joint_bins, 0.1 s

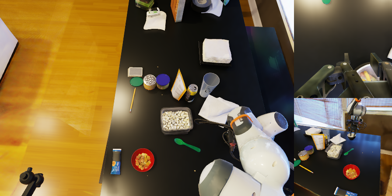R joints -18 37 -4 -105 22 134 43, 585 -195 99, -1 25 -97, 99 15 3, 39. Camera 183 132 1138, 44 13 -89, 29 -96 0

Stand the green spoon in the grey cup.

123 128 132 124 137 124 124 113
